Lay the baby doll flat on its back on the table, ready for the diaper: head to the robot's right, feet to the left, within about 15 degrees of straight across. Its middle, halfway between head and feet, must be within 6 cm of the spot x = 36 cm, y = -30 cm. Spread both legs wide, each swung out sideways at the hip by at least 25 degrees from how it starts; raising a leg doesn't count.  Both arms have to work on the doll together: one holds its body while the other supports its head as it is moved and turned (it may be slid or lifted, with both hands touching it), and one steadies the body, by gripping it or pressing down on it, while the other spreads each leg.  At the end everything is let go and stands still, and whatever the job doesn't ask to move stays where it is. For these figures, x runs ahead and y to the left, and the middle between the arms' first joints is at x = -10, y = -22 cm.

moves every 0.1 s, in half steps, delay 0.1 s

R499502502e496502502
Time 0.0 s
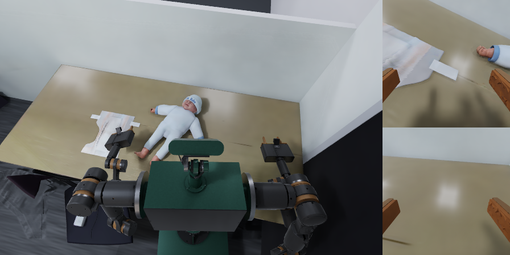C561 R606750374501533594600500499072e610765239 L395759397504540592595470509072e399778269

R494514505498502499500e485504504
R489522512498506499500e471508509
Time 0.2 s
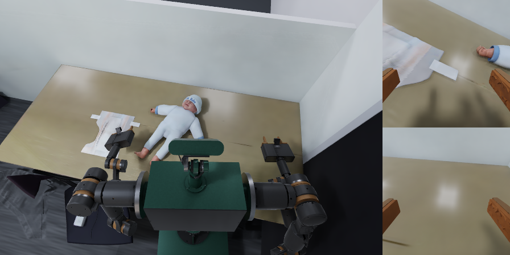C561 R606750375502533595600500498072e610765240 L395759397504540592595469509072e399778269

R482528519499510502500e456512513
R475532524500512500500e443514518
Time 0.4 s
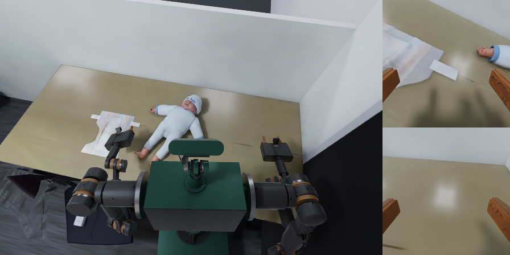C561 R606752376506533594600499494072e606767241 L395759397504540592595469509072e399778269

R465530529501512498500e429516523
R452528532500512500500e420514529
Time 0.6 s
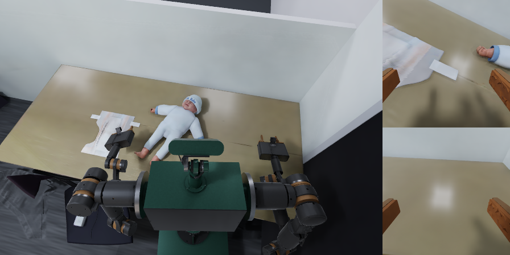C561 R604755379511532594599499489072e600768243 L395759397505540592595469509072e399778269

R439520537501512498500e414512534
R424510541504510498500e409506538
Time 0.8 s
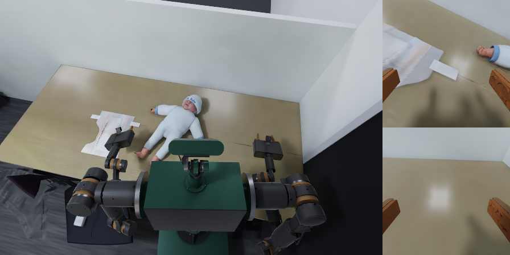C561 R599757383516531594599498483072e591770246 L395759397505540592595469509072e399778269

R410496543507508497500e405500540
R398480545508506496500e404494541
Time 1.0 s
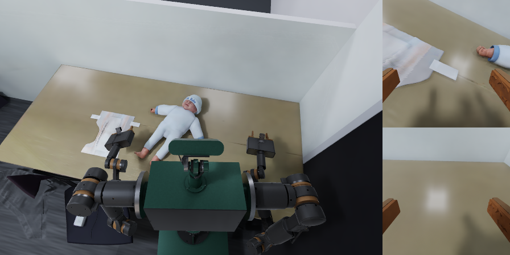C561 R592757387521529593598497479072e581770251 L395759397505540592595469509072e399778269

R388464545511504495500e402486543
R381448542514502495500e406480541
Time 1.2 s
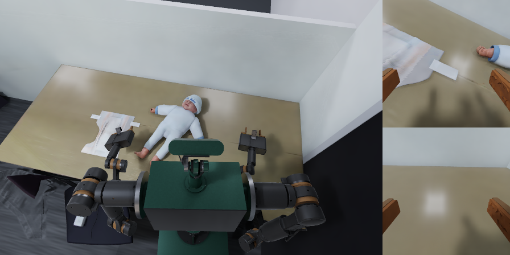C561 R582754392525525594597496476072e571769255 L395759397505540592595469509072e399778269

R377434540514498495500e412476540
R379422534515496496500e419472537
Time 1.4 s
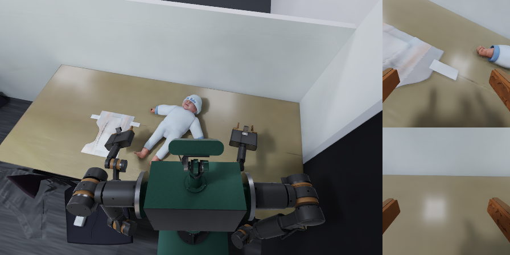C561 R570748396526519595597495474072e562767259 L395759397505540592595469509072e399778269

R384416527516498495500e427468533
R393416522516496495500e435468529
